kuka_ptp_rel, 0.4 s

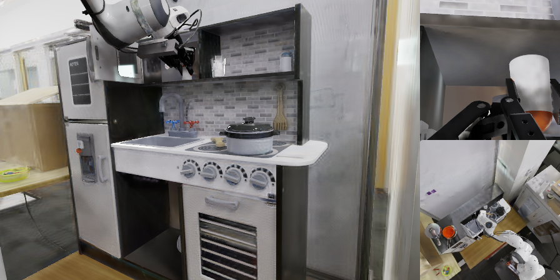R joints -12 36 22 -90 -36 169 26, 851 121 242, 73 11 -67, -13 99 1, 31. Camera 114 -472 145, 81 56 -16, 56 -83 -4

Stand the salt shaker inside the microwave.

PTP_REL {A1 1.04, A2 -0.20, A3 -1.22, A4 -0.14, A5 1.64, A6 0.37, A7 -1.02}
GRIP(0.0)
